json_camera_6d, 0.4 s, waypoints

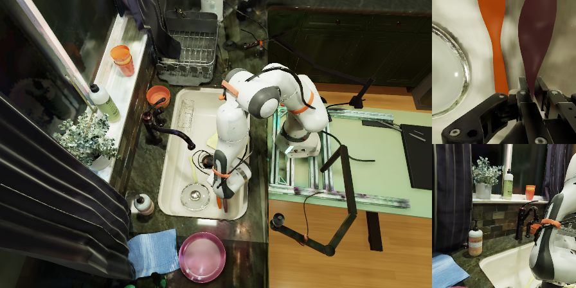R 42 240 1427, 3 60 80, 100 -8 2, 14. Camera 1221, -1 -45 -89
{"arm": {"position": [0.042, 0.240, 1.427], "rotation": [-0.078, -0.793, 0.604, 0.996, -0.081, 0.022], "gripper": 0.014}}

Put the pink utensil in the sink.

{"arm": {"position": [0.036, 0.252, 1.451], "rotation": [-0.074, -0.801, 0.595, 0.997, -0.074, 0.025], "gripper": 0.000}}
